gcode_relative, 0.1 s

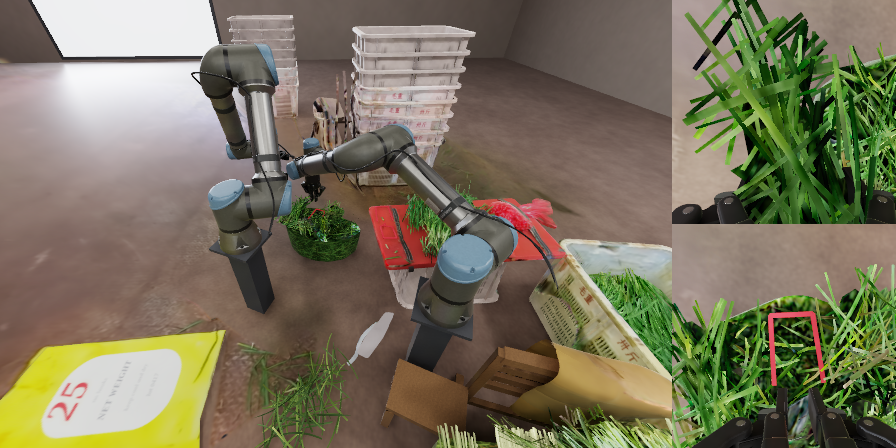R 514 318 -87, 0 -1 -100, -6 -100 1, 20. L 487 522 -49, 0 -1 -100, -2 -100 1, 68. Camera -533 -241 745, 70 29 -65, 38 -92 0

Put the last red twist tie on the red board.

T1 G91 G1 X2.7 Y0.3 Z-4.3 A0.0 B0.0 C-3.4 S19.8
T2 G91 G1 X0.0 Y0.0 Z0.0 A0.0 B0.0 C0.0 S28.3
